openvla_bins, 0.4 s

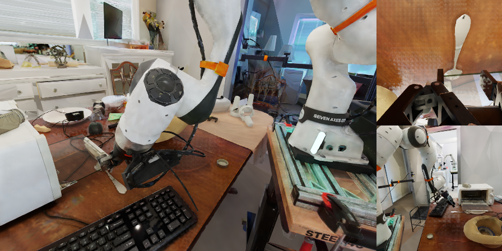R -203 115 534, -48 53 70, -71 25 -66, 52. Camera 421, 8 -91 -41

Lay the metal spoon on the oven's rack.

120 149 144 128 128 128 112
